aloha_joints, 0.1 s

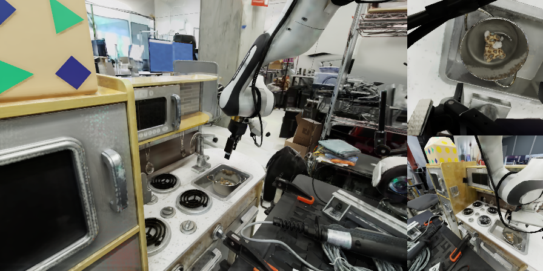R joints -21 53 -1 -99 14 161 -52, 631 -266 115, 17 -1 -99, -30 95 -6, 88. Camera 215 401 495, 61 -71 -36, -75 -66 5
[-0.375, 0.920, -0.025, -1.724, 0.237, 2.808, -0.913, 1.00]

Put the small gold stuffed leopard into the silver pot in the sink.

[-0.369, 0.876, -0.038, -1.783, 0.224, 2.788, -0.920, 1.00]
